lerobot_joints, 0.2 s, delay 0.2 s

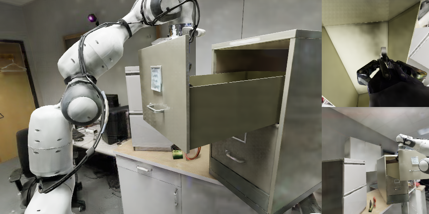R joints -38 9 7 -47 7 62 12, 457 -244 608, 16 7 -99, 63 76 15, 15. Camera -175 -548 681, 81 53 -25, 54 -84 -5
{"j1.pos": -38.3, "j2.pos": 8.8, "j3.pos": 6.8, "j4.pos": -47.2, "j5.pos": 7.5, "j6.pos": 62.0, "j7.pos": 12.1, "grip.pos": 17}

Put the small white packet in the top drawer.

{"j1.pos": -39.0, "j2.pos": 10.0, "j3.pos": 6.9, "j4.pos": -46.4, "j5.pos": 9.8, "j6.pos": 55.8, "j7.pos": 11.0, "grip.pos": 0}
